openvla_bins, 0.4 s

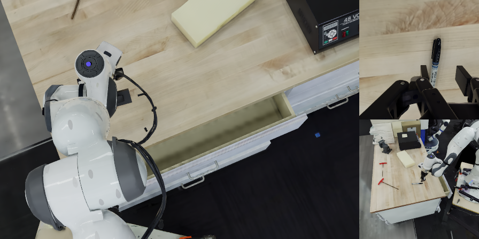R -235 -118 1525, -5 5 100, -96 26 -7, 41. Camera 1525, 0 -26 -97

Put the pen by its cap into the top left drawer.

126 131 163 128 128 128 117
